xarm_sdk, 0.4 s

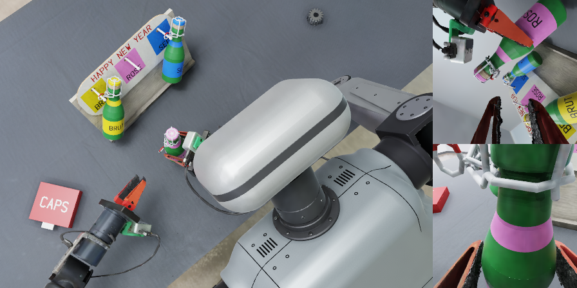R 333 47 94, 85 47 -25, 47 -88 -6, 52. L 307 170 155, 33 -93 -18, 59 35 -73, 22. Camera 90 121 1064, 18 -15 -97, -64 -76 0
right.set_servo_cartesian([332.7, 47.2, 93.8, -165.6, -75.1, 14.4])
right.set_gripper_position(520)
left.set_servo_cartesian([306.9, 169.8, 154.5, -103.8, 41.6, -169.7])
left.set_gripper_position(222)

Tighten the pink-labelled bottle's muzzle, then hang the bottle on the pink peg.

right.set_servo_cartesian([352.5, 35.5, 121.2, -142.4, -74.3, -8.3])
right.set_gripper_position(105)
left.set_servo_cartesian([300.7, 191.9, 163.7, -107.0, 18.4, -162.1])
left.set_gripper_position(219)
